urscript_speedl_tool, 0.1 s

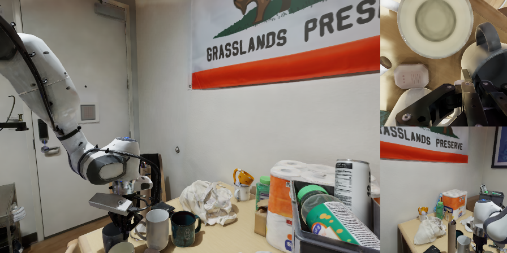R -228 457 606, -5 100 -1, -95 -4 32, 5. Camera 545, 0 12 99, 100 0 0

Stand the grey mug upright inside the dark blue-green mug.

speedl(in_tool([-0.009, 0.005, -0.206, 0.00, 0.00, 0.00]), a=5)
rq_move(254)
